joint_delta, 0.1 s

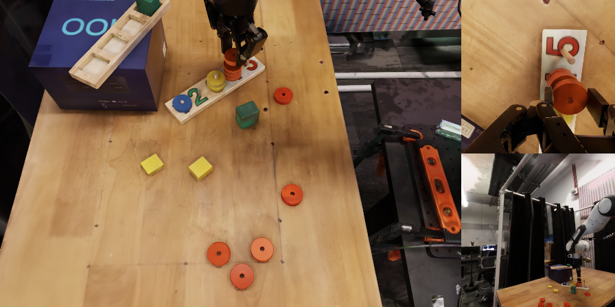R joints -4 15 -9 -119 4 133 -60, 564 -125 70, -2 1 -100, -71 71 2, 36. Camera 530 328 552, 4 -45 -89, -100 -9 0

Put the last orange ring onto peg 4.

R501499501492500515502464
